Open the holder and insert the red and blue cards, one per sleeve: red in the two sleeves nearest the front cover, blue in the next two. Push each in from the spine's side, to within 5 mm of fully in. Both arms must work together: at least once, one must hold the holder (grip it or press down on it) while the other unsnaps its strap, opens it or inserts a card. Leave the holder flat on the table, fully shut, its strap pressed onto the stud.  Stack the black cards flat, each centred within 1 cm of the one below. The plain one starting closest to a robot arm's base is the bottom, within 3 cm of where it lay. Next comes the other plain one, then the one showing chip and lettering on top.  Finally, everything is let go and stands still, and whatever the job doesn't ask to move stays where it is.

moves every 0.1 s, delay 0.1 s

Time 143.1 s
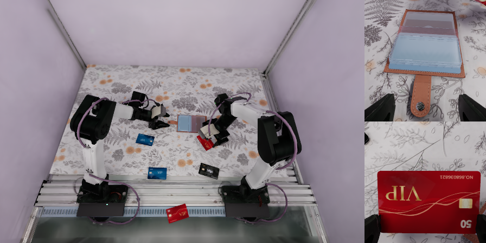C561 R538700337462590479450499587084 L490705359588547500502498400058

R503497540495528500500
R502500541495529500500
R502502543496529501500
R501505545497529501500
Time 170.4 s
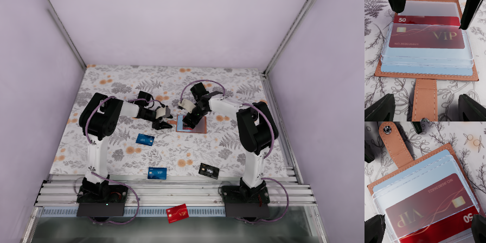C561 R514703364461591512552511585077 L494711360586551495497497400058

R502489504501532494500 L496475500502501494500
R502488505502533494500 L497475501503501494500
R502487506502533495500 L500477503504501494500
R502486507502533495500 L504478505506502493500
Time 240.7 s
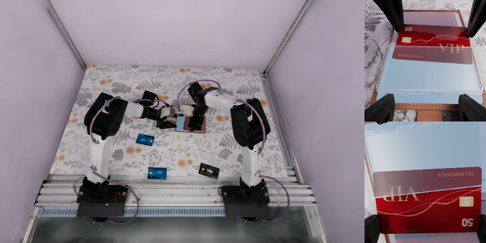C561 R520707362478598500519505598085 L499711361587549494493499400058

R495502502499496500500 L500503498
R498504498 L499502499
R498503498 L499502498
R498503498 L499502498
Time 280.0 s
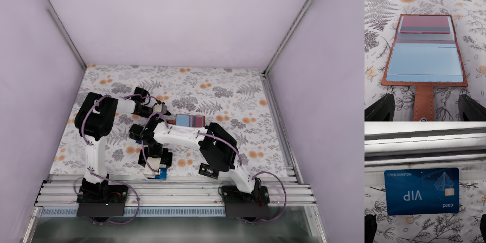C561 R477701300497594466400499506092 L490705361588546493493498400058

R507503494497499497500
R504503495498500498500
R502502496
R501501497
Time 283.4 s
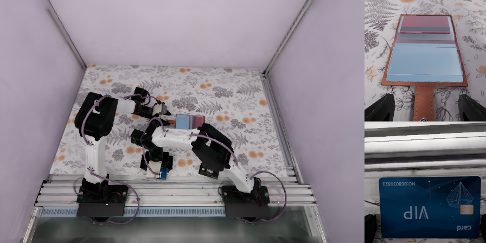C561 R479710299501593463400503504092 L490705361588546493493498400058

R501505501
R501505501
R502505501
R502504501
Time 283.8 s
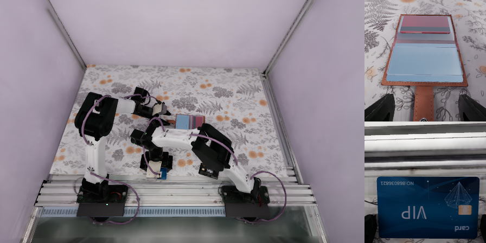C561 R478710299501593463400502502092 L490705361588546493493498400058

R502504501
R502504501
R502504501
R502504501
R502504501
R502504501500501499495
R502504501500501499495
R502504501500501499492
R502504501500500499492
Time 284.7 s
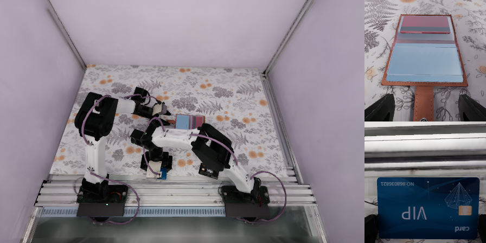C561 R478710299501593463400502502088 L490705361588546493493498400058

R502504502501501499492
R502504502501500499492
R501504502501500499495
R502504502501500498495
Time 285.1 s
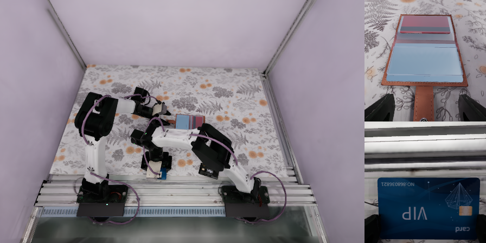C561 R478710298501593462400502502084 L490705361588546493493498400058

R502504502501500499506
R501504502
R501504502
R502504502
R502504502
R502504502
R502504502
R502504501
R502504501
R502504501
R502504501
R502504501
R502504502
R503495502498500498500
R502487501496500498500
R501478502493500499500
R501470502491501499500
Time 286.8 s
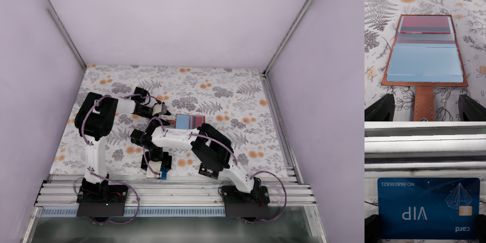C561 R478710298501592462400502502084 L491705361588546493493498400058

R502471500492501500500
R502472501494502501500
R501475500496501502500
R499477500497501502500
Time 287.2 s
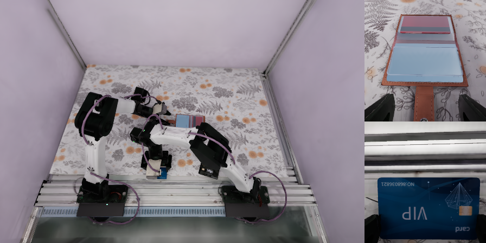C561 R479709298504590457400505501084 L491705361588546493493498400058

R498477501498501503500
R497477501498502503500
R497479502498502503500
R497482502499501503500
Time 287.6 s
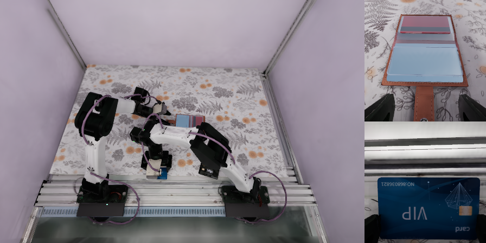C561 R479707298504589455400505501084 L491705361588546493493498400058

R498486502
R498490501
R498492500
R498496500
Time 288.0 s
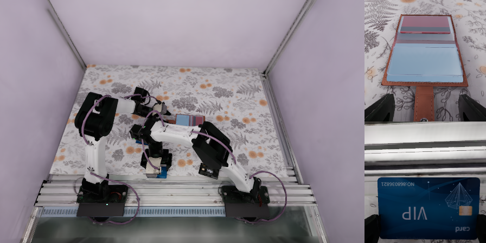C561 R479704298503589454400504502084 L491705361588546493493498400058

hold
R499502500
R499502500
R499502500
R499502500
R499502500
R499502501
R499502501
R499502501
R499502501
R508498511501508500500
R517495522501516500500
R526492531500522500500
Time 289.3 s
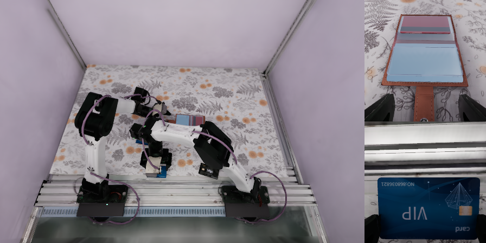C561 R479703299501589455400503503084 L491705361588546493493498400058

R531488536500527500500
R528488536500528501500
R527491531500527500500
R526495529499527500500
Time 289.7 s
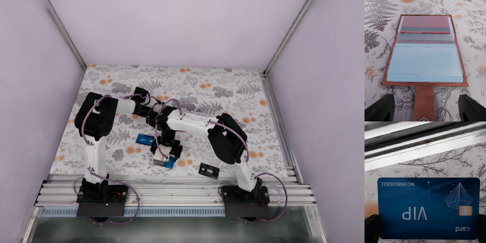C561 R489699311489590457404502528084 L491705361588546493493498400058

R527497529499527500500
R528498530498528500500
R527497531499528500500
R526498531499528501500
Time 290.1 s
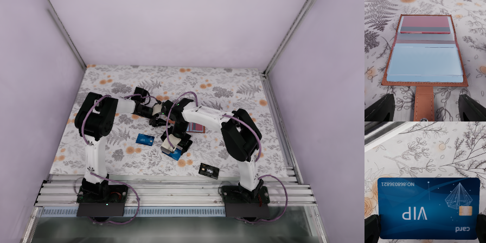C561 R497697321479590462414502551084 L491705361588546493493498400058

R527499531499528501500
R527500530498528501500
R527501531498528501500
R526502531498527501500
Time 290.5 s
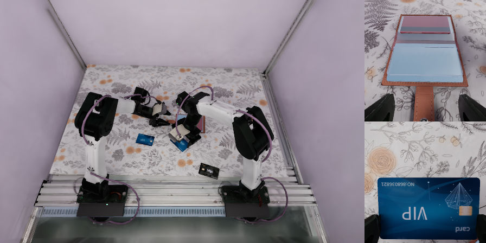C561 R506695332469590470431501573084 L491705361588546493493498400058

R527503530498527501500
R527504530499527501500
R527505530499528501500
R527505531499528501500
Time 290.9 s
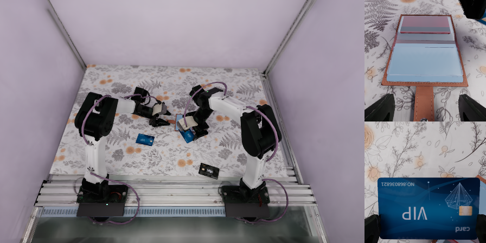C561 R516695343462590478452501588084 L491705361588546493493498400058

R526506533499528501500
R527508534499528501500
R527509533499528501500
R527512531499527501500
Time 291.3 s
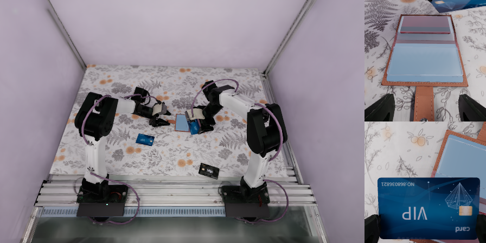C561 R525696353457590489477501597084 L491705361588546493493498400058

R525514528499525501500
R520514522498521500500
R512520513498514498500
R505525506498508496500
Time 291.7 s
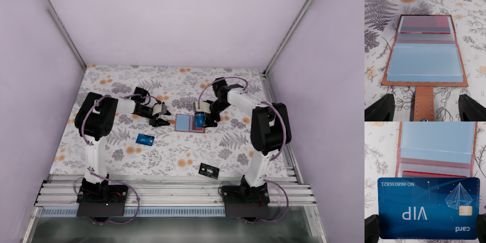C561 R532696362455589500499500600084 L491705361588546493493498400058

R503526502498505496500
R504530500497504495500
R504530499497503494500
R504529499497503494500
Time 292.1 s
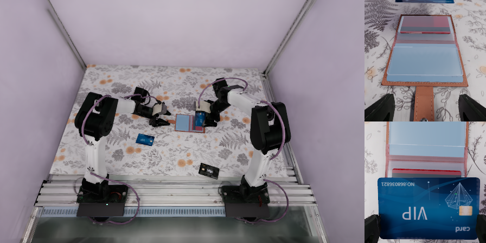C561 R533698364456590502503499600084 L491705361588546493493498400058

R503527498498502494500
R503523496498502495500
R502520496498501496500
R501521496498501496500
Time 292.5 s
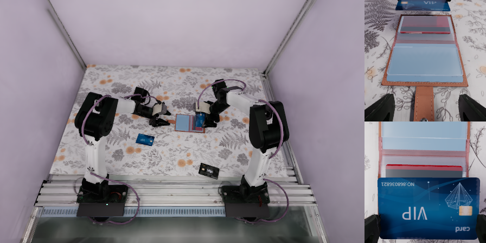C561 R533701364458591502504500600084 L491705361588546493493498400058

R501523496498501497500
R501525496497501497500
R501527495497501497500
R501524496497501497500
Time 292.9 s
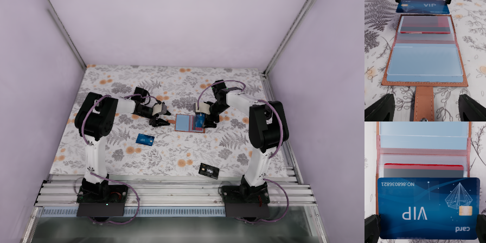C561 R533702364458591502504499600084 L491705361588546493493498400058

R501521496498501497500
R501518496498501497500
R501517496498501497500
R501517495497501497500
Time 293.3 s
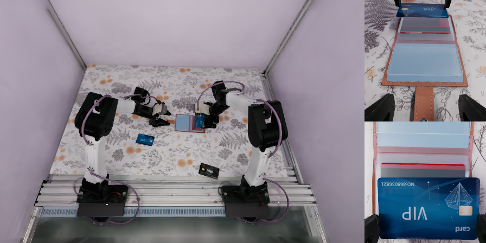C561 R533704364458591502504499600084 L491705361588546493493498400058

R501518495497501497500
R501516495497501497500
R501511496
R501504499
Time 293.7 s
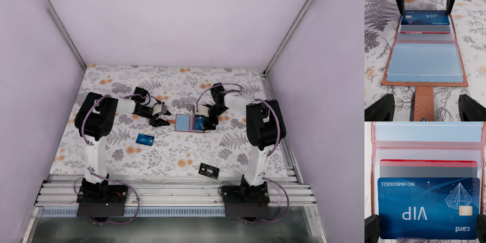C561 R533708363460592500505502600084 L491705361588546493493498400058

R500500501
hold
R500500501501500499514
R501500501501500499509
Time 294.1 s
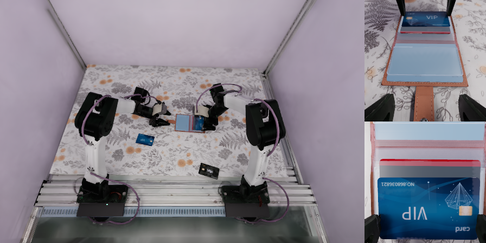C561 R533708363460592500505502600085 L491705361588546493493498400058

R501500501501500500508
R500500500
hold
hold
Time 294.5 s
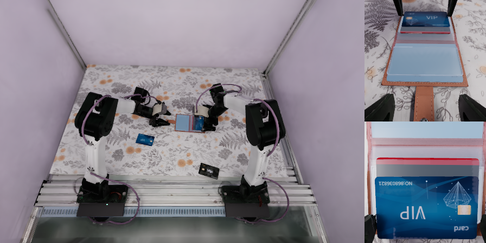C561 R534708363461592501506501600092 L491705361588546493493498400058

R501499499500500509500
R502499499500500517500
R502498498500500525500
R501498498500498529500
R501497498501497530500
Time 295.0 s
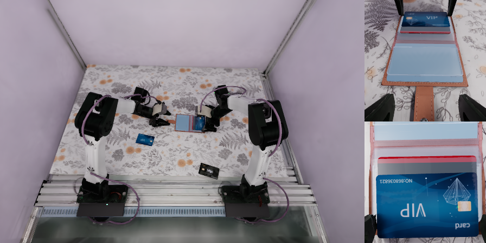C561 R535708363449586502508502600092 L491705361588546493493498400058

R500495498501497531500
R497496500501497525500
R496498500501497517500
R496501500501498510500
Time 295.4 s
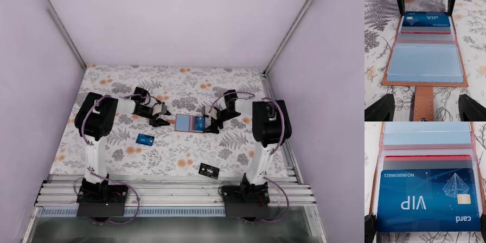C561 R537709363430572502507503600092 L491705361588546493493498400058

R497503500501498506500
R498503500500499505500
R499502500500499504500
R500502500499499503500
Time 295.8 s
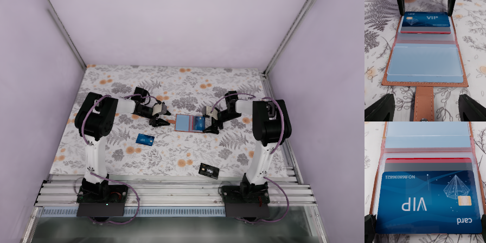C561 R536709363427569503506503600092 L491705361588546493493498400058

R500502501500499503500
R500502500
R500502500
R500502500
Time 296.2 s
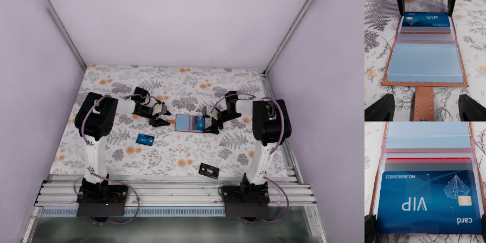C561 R536709363427568502506503600092 L491705361588546493493498400058

R500502501
R500502501
R500502501
R500502501
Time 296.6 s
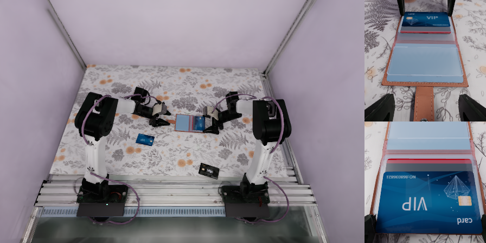C561 R536709363425566502505503600092 L491705361588546493493498400058

R500502501
R500502501
R500502501499500498495
R500502501499500498495
R500502500499500498492
R500502499499500498492
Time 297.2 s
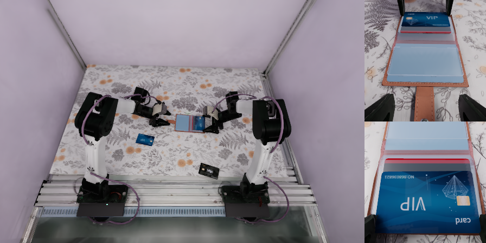C561 R536709363424565503505502600088 L491705361588546493493498400058

R500502498499500498492
R501502498499500498492
R501502498499500498495
R501502498499500498495
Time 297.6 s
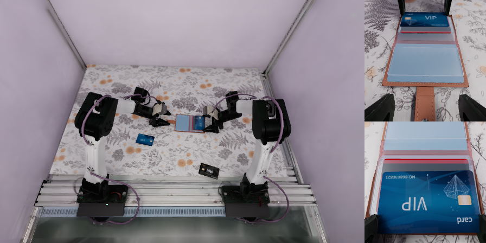C561 R536709363424565503505502600084 L491705361588546493493498400058

R500496499499500498506
R500490499
R500485499
R500480499
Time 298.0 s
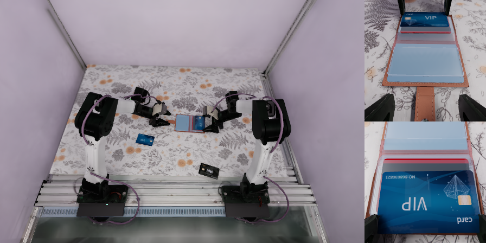C561 R536709363425566502505502600084 L491705361588546493493498400058

R500481499
R500481499
R495480500501501496500
R490479500501501490500
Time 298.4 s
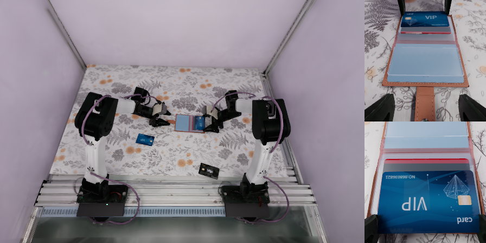C561 R536709363427568501505504600084 L491705361588546493493498400058

R486478501500501486500
R485479502500501486500
R489481502500502489500
R495483502500503493500
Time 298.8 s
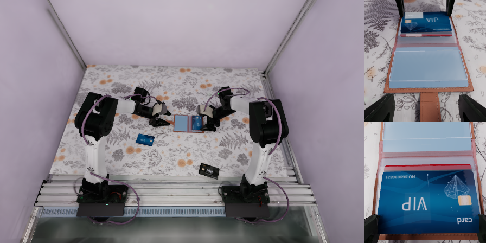C561 R532707363437578499503504600084 L491705361588546493493498400058

R496483502501503494500
R496482502501503493500
R494482502501503492500
R493482503501503492500
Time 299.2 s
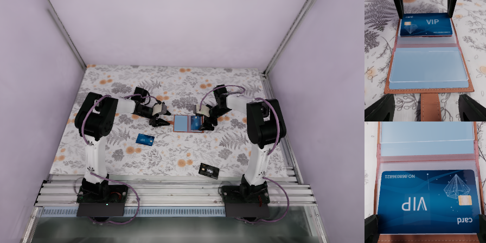C561 R530707363444583498504504600084 L491705361588546493493498400058

R496482503501503495500
R499482504502503498500
R501483505502503501500
R501483505502503502500
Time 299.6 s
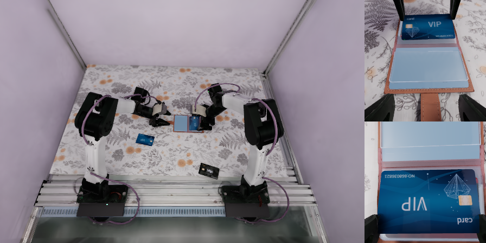C561 R528707363451587498504505600084 L491705361588546493493498400058

R501483505502502502500
R501483505502502502500
R501484505503502503500
R500485506503502503500
